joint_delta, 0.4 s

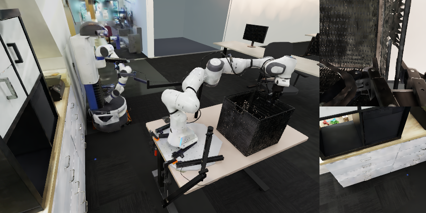R joints 30 -68 99 -66 62 87 56, -714 132 152, 5 2 -100, -100 2 -5, 34. Camera 471 783 791, -33 -78 -53, -92 39 0

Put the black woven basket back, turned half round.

R512499505469515518491511
